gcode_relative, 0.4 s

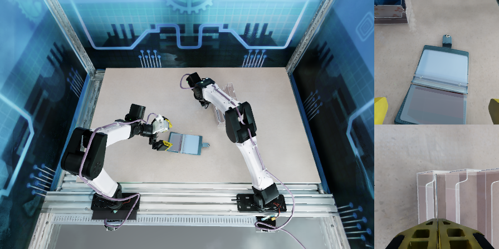R 518 -129 49, 46 -42 -78, 11 -85 52, 0. L 279 86 90, 5 -86 -51, -100 -7 1, 93. Camera -159 -6 953, 50 1 -87, 1 -100 -1

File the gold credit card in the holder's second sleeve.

T1 G91 G1 X-2.5 Y11.8 Z30.6 A0.6 B-0.8 C0.4 S0.0
T2 G91 G1 X0.0 Y0.0 Z0.0 A0.0 B0.0 C0.0 S93.6
